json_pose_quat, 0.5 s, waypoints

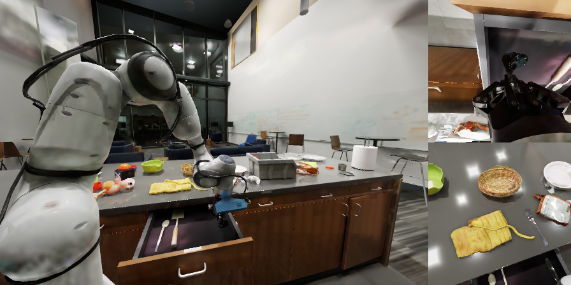R 500 -126 -30, 22 19 -96, -66 75 0, 15. Camera -83 -387 436, 89 44 -13, 44 -90 -1
{"arm": {"position": [0.500, -0.126, -0.030], "rotation": [0.136, -0.348, 0.926, 0.052], "gripper": 0.015}}

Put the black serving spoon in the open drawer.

{"arm": {"position": [0.509, -0.127, -0.093], "rotation": [0.143, -0.345, 0.926, 0.055], "gripper": 0.000}}
